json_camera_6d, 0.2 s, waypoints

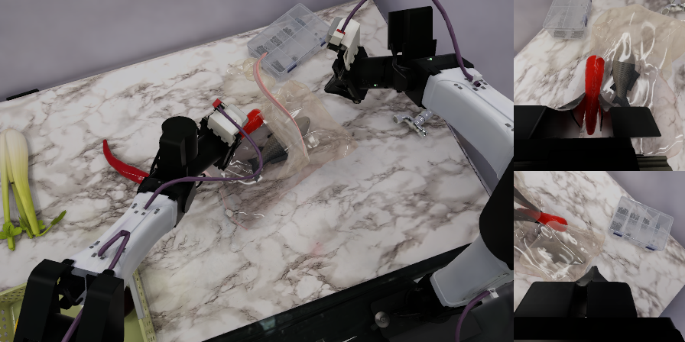R 156 -182 705, -72 -16 68, 43 -87 25, 0. L -54 -76 740, 57 -54 62, 75 65 -13, 25. Camera 743, -1 -33 -95
{"right": {"position": [0.156, -0.182, 0.705], "rotation": [-0.549, -0.469, -0.692, 0.430, -0.868, 0.247], "gripper": 0.000}, "left": {"position": [-0.054, -0.076, 0.740], "rotation": [0.329, -0.540, -0.775, 0.750, 0.648, -0.132], "gripper": 0.025}}

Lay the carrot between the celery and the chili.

{"right": {"position": [0.154, -0.172, 0.706], "rotation": [-0.540, -0.507, -0.671, 0.419, -0.854, 0.308], "gripper": 0.000}, "left": {"position": [-0.058, -0.071, 0.733], "rotation": [0.316, -0.540, -0.780, 0.748, 0.647, -0.145], "gripper": 0.000}}
